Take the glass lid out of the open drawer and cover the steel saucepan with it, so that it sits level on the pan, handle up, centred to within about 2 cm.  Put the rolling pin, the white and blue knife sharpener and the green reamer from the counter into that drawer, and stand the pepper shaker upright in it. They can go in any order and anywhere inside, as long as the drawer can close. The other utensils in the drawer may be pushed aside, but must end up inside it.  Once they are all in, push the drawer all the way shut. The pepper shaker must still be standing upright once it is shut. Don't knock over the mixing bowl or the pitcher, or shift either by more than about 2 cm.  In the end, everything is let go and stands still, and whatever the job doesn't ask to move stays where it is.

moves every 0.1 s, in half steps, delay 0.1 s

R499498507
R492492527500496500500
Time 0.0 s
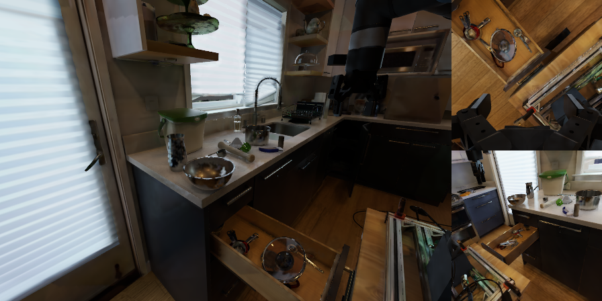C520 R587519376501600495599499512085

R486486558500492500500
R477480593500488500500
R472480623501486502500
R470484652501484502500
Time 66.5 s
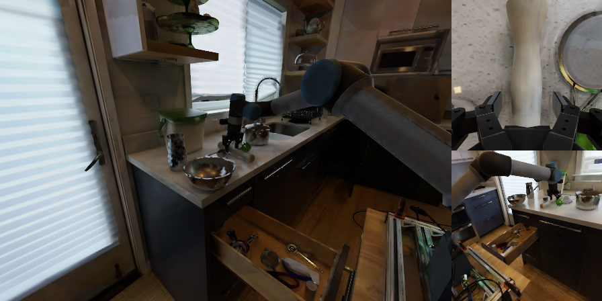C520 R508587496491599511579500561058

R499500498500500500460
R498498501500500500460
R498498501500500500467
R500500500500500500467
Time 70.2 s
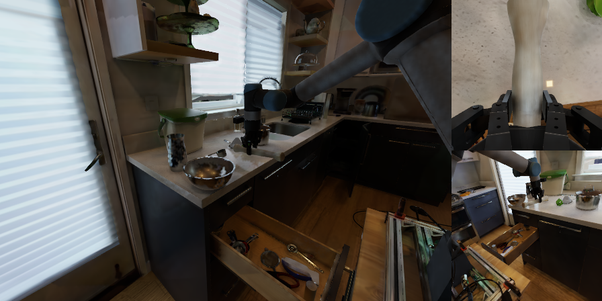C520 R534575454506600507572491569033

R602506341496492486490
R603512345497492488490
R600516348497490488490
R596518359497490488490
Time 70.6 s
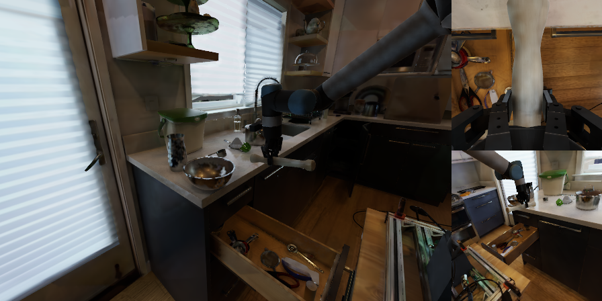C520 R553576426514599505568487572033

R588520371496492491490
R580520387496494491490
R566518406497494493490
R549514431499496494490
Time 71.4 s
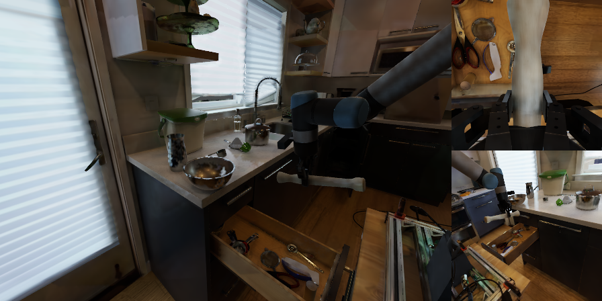C520 R573580396521598504562483577033

R501502497
R501504497
R501504497
R501504497
hold
R496506502
R487520514502498499490
R472544532506498499490
R457568547510498502490
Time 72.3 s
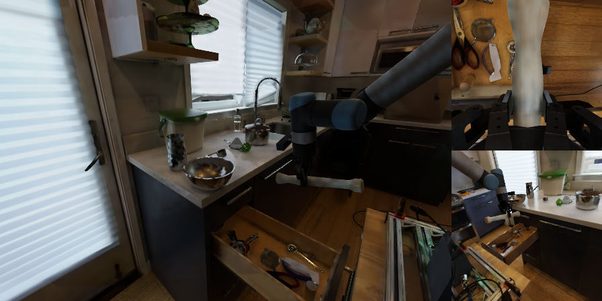C520 R572582397521598505562483577033

R446590556512500503490
R438610559515498504490
R438630557517498504490
R438644548517498504490
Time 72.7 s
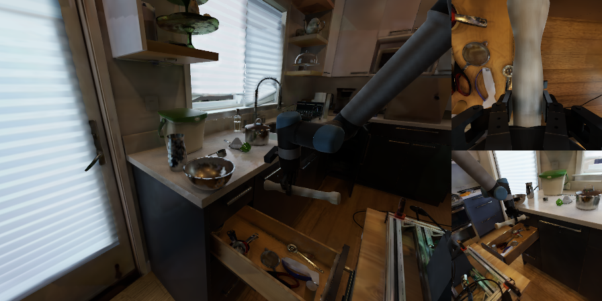C520 R563599407519597514561477576033

R444652537518500506490
R452654525518500506490
R462652512518500506490
R470644502515500504490
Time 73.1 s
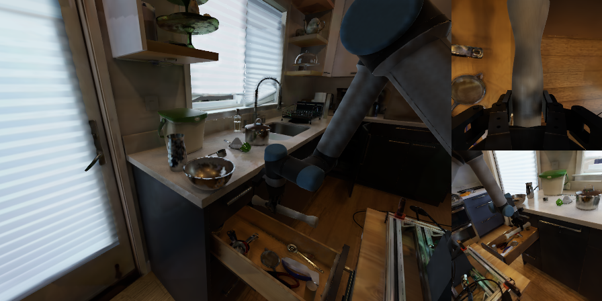C520 R553627414516596525562471573033

R482630493515500504490
R490610487513500505490
R496582486509500505490
R496552491
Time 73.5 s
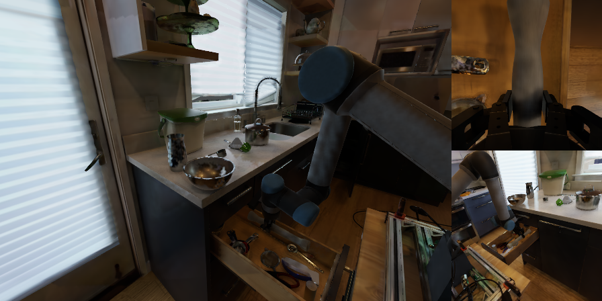C520 R550649412513593533562466571033

R498522496
R497508499
hold
hold
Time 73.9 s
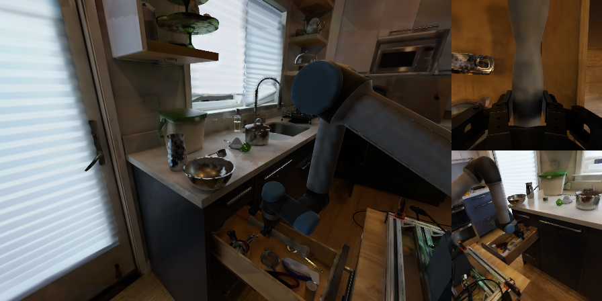C520 R549653411512593534563466570033

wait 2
R500512500
R500524500
R500522500
R500522500
R500522500
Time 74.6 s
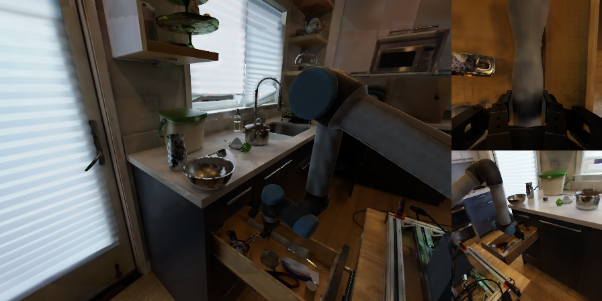C520 R549657411512593534563466570033

R500522500
R500516500
R500512500
R500510500
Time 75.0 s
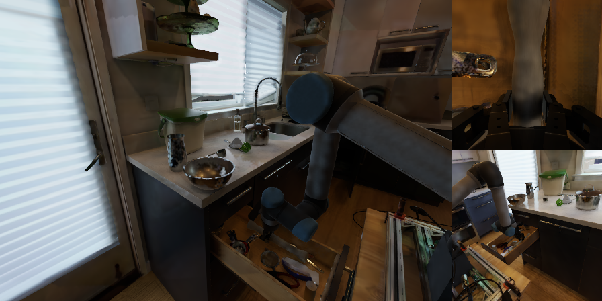C520 R549660411512593534563466570033

R500506500
R500504500
hold
hold
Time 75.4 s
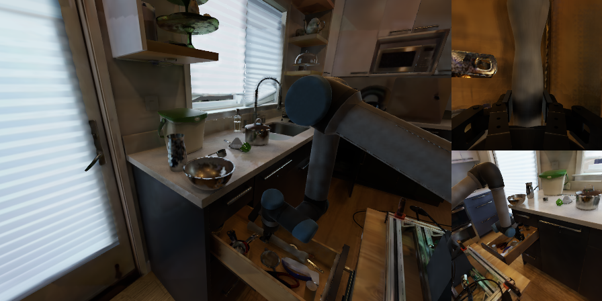C520 R550661411512593534563466570033

hold
R498502501502500499516
R500502500502500499516
R500502500500500500516
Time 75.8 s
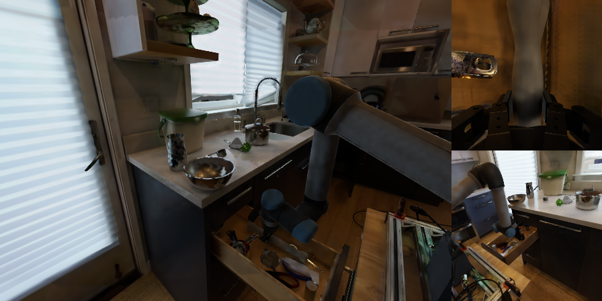C520 R549661411512593534563466570036

R500500500500500500509
hold
hold
hold
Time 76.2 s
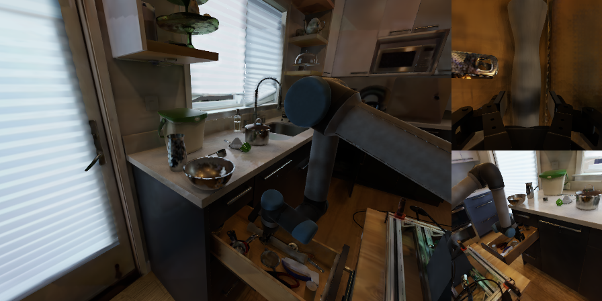C520 R549661411512593534563466570049

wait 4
R500488500
R500476500
R500468500
R501466502
R501464502
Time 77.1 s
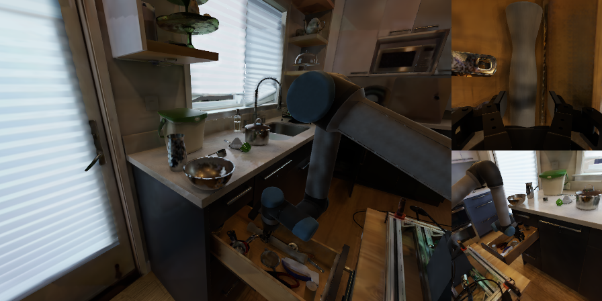C520 R549658411512593534563466570049

R500464500
R498476501
R498488501
hold
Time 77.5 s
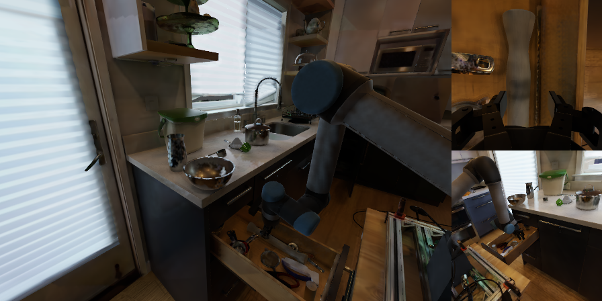C520 R550653411512593534563466570049

hold
hold
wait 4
R496490506
R486458519
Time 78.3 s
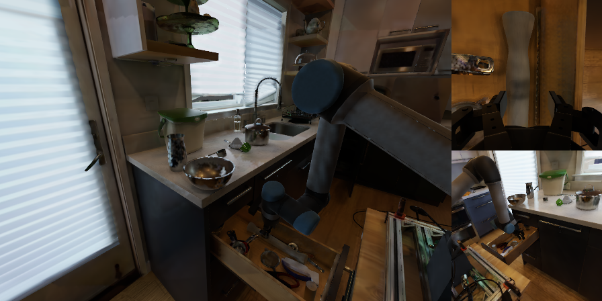C520 R549652411512593534563466570049

R472412536501498502500
R461364551
R457326558502498504500
R463300555502498506500
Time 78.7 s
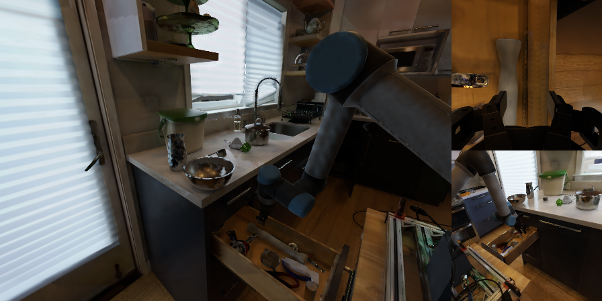C520 R544635418512593535562466571049

R473284544504498505500
R485284530504498505500
R496296517
R504322505502498504500
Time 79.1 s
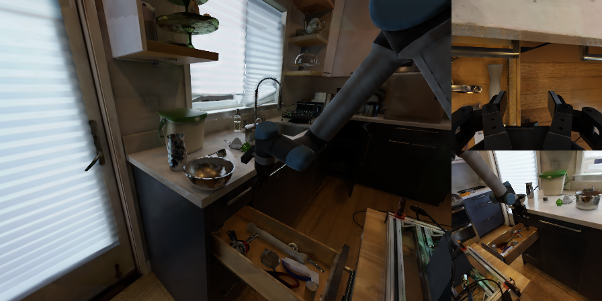C520 R540597425509593537562466571049

R508360499
R507410497
R504460500
R502490504
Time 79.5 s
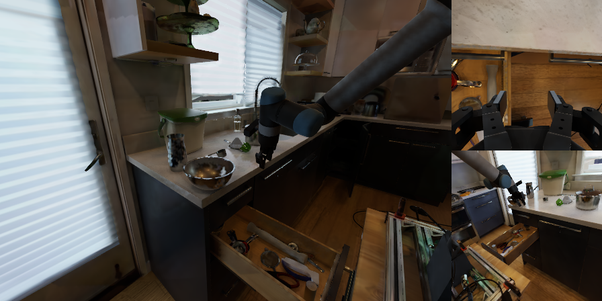C520 R541574424508593537562466571049

R500500504
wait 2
R496500506
R490500517
R481500537497500499500
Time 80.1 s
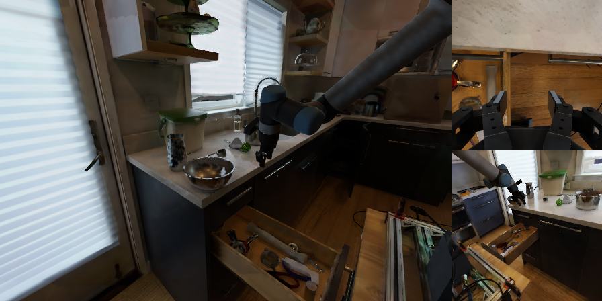C520 R541573425507592537562467571049

R473500555495502498500
R465498571492502497500
R460498585492504497500
R457498597491504495500
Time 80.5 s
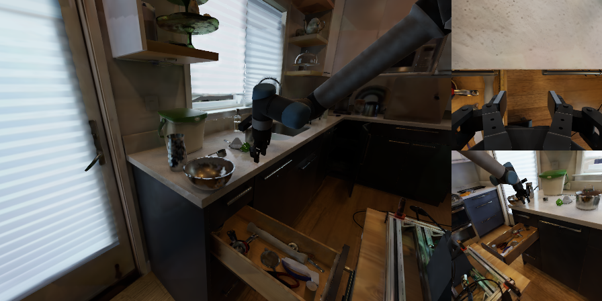C520 R536572435509593535563468571049

R456498606489506496500
R457498612487504495500
R460498615487506495500
R466500615487506495500
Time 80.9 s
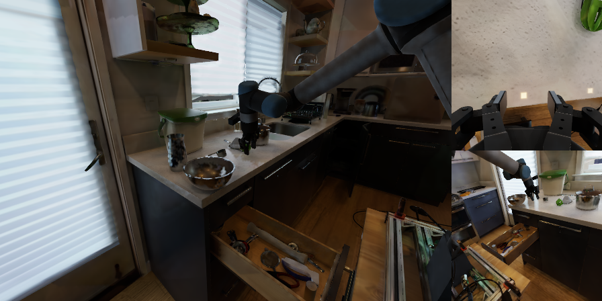C520 R528571455512595528564471571049

R473502614487506495500
R479504609487506495500
R486504604487506495500
R493506595485506496500
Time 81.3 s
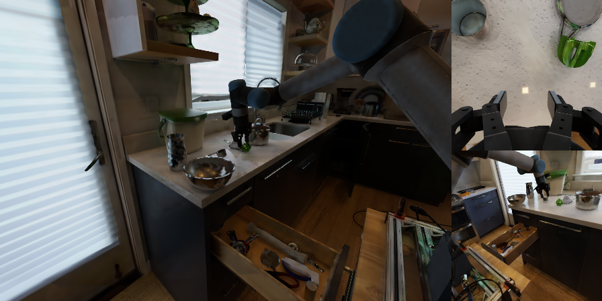C520 R523570475516597520566474571049

R500506585485506496500
R506508576488506497500
R511510565488506497500
R515512555488504497500
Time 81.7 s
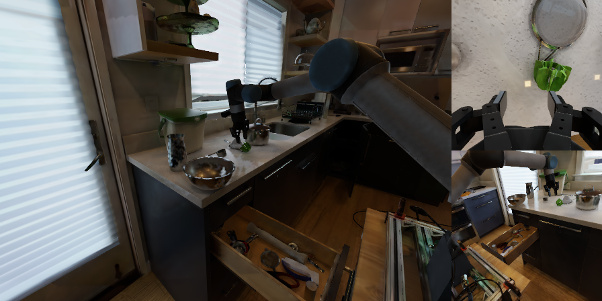C520 R523570491519598511568479570049

R514512544490504498500
R515510535492504497500
R513512525493504499500
R512510517493502499500
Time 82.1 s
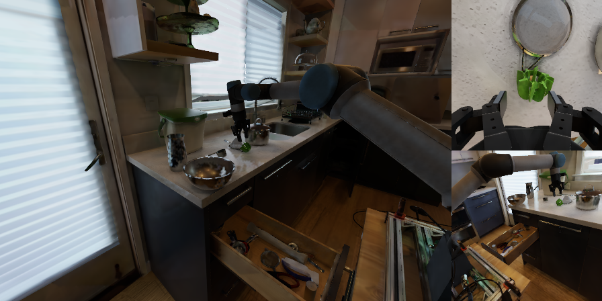C520 R525570499521598505569482570049

R508510509
R504508505
R503508501
R502508499
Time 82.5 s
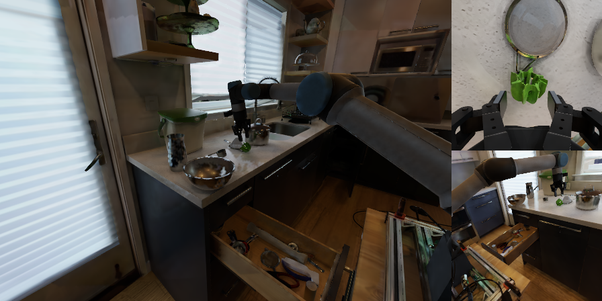C520 R526571501521598503570483570049

R502508499
R500506500
R500504500
hold
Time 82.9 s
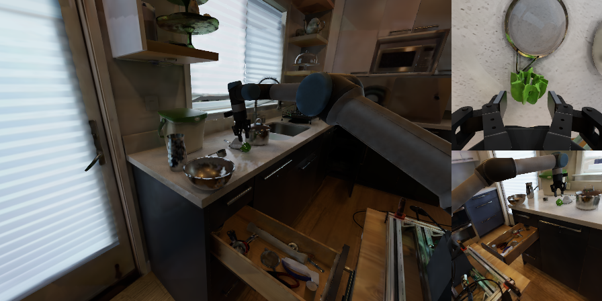C520 R526571501521598503570483570049

hold
hold
R503514501500500500516
R504524505500500500516
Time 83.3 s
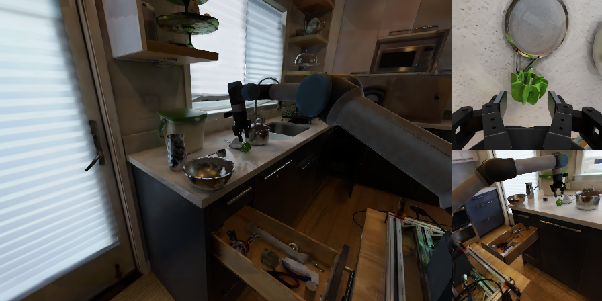C520 R526572501521598503570483570049

R504526505500500500515
R504524505500500500517
R504528505500500500516
R505526507500500500514
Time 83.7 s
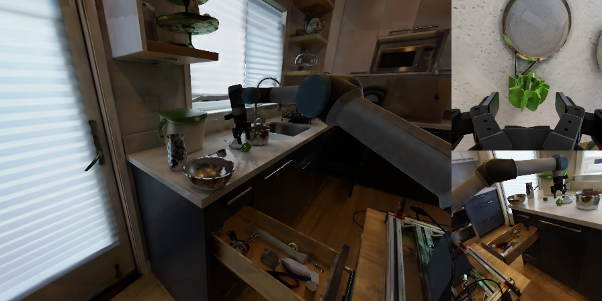C520 R527576501521598503570483570073

R504524505
R505524502
R506528499
R506526499
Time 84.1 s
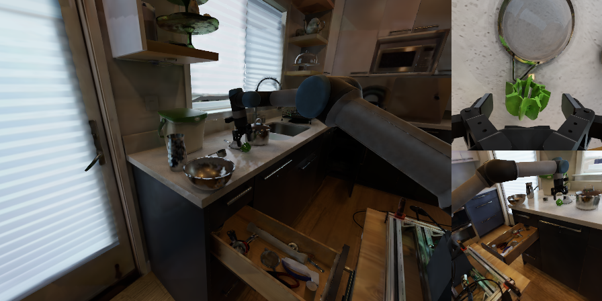C520 R528580502521598503570483570080

R504518500
R503510501
R503510501
R503510501
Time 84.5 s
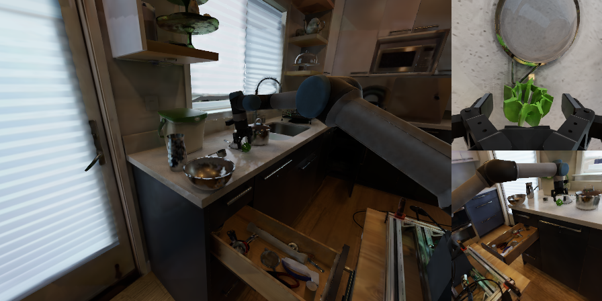C520 R529584502521598503570483570080

R503506501
hold
R502504499
hold
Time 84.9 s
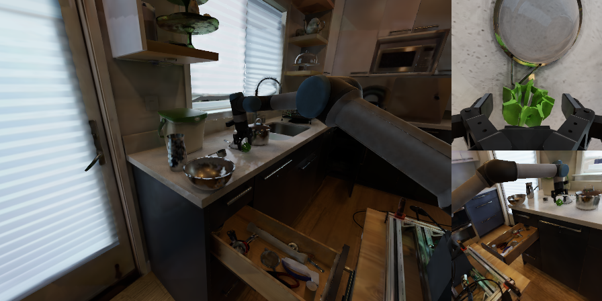C520 R529585502521598503570483570080

hold
hold
hold
R501498502500500500460
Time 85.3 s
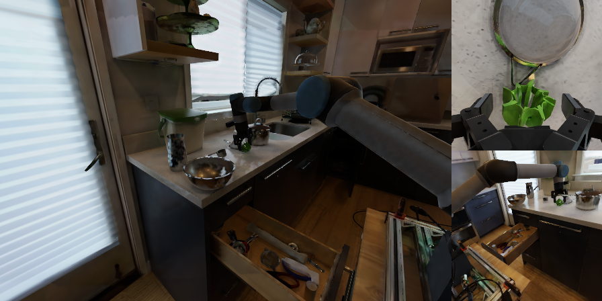C520 R529586502521598502570483570080

R501496502500500500460
R501498502500500500460
R500500500500500500460
R500500500500500500460
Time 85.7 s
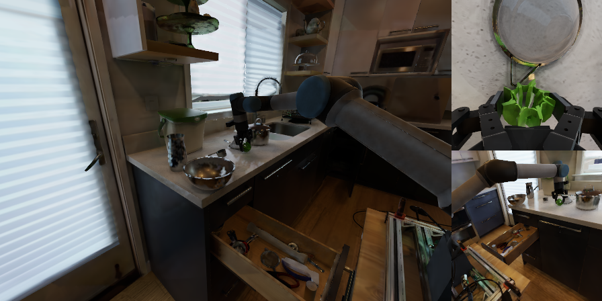C520 R529585502521598503570483570052

R500500500500500500460
R500500500500500500460
R500500500500500500460
hold
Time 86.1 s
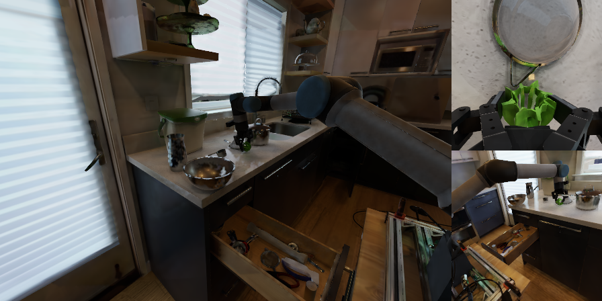C520 R529585502521598503570483570051

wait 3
R497488499
R497476499
R497476499
R498474501
R496468502
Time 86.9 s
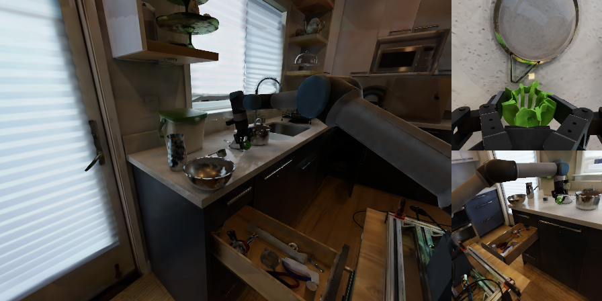C520 R529583502521598502570483570051

R496470502
R496482500
R497492499
R497492499
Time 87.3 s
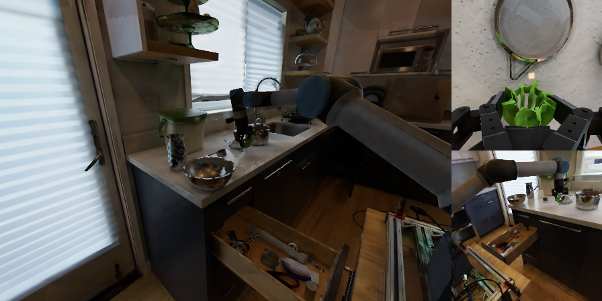C520 R529580502521598502570483570051

R497492499
R497492499
R498496501
hold
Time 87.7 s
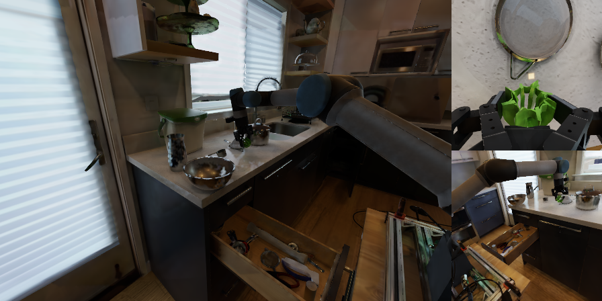C520 R529579502521598502570483570051

hold
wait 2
R498502496
R497500493
R493498483503496501490
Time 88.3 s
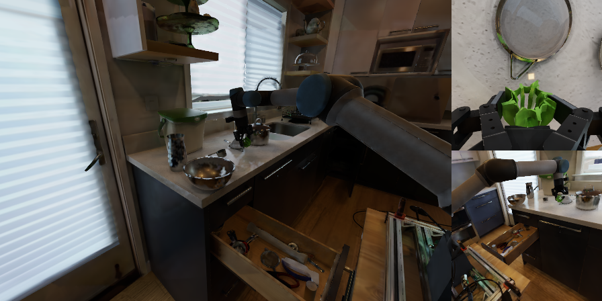C520 R529579502521598503570483570051

R490494476503494503490
R487494464504492505490
R487492455504490505490
R490492441507488506490
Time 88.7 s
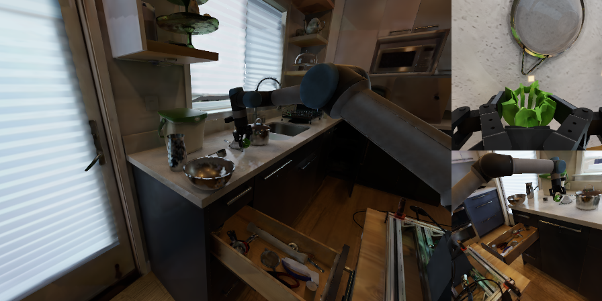C520 R527579497519598505568483572051

R493490429507486506490
R498492418508486508490
R502494408507486506490
R507496399508486508490
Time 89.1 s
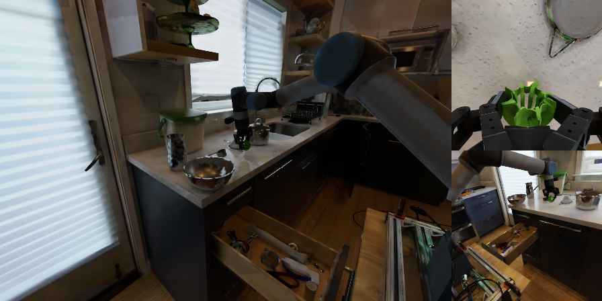C520 R526578484515598511562482576051

R513496392507484506490
R519498387508484508490
R525500385507484506490
R531500384507486506490
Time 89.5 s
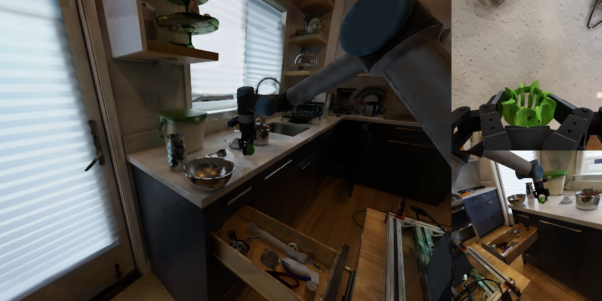C520 R529578464510598516555481581050

R531500391507486506490
R532502397507488506490
R531504410506490504490
R527504425503492503490
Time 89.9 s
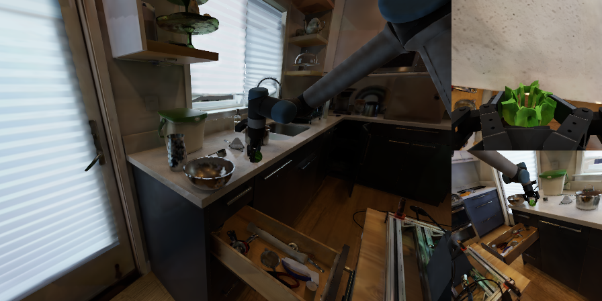C520 R534578444505598521549480585050

R521502443503494503490
R513500464
R506500484
hold
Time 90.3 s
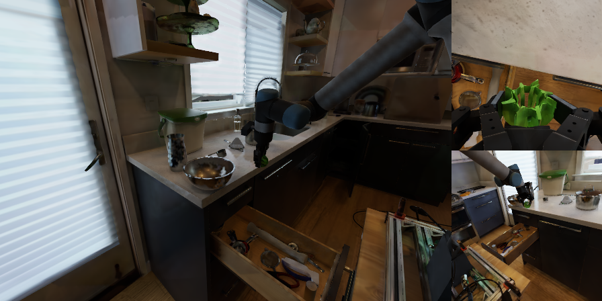C520 R538579435502597523547479586050

hold
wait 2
R502522490497498499490
R507582466493498499490
R520662424488496497490
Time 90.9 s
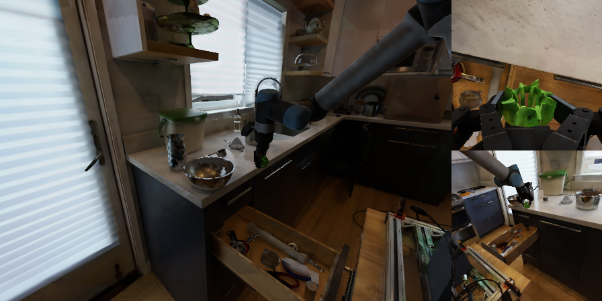C520 R538581433502597522546479586050

R539726379481494495490
R562752336475492493490
R548664384482496494490
R561650367482496494490
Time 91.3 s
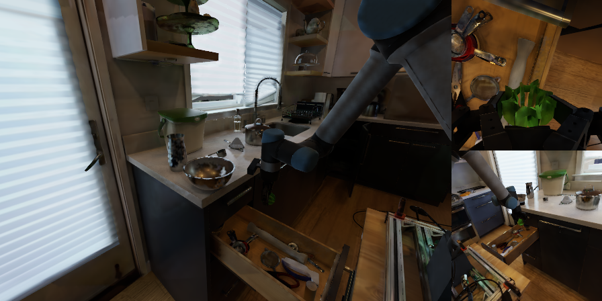C520 R546618412505599511543488590050

R576644348482496493490
R604668301476494491490
R589614338482496493490
R560566392488498497490
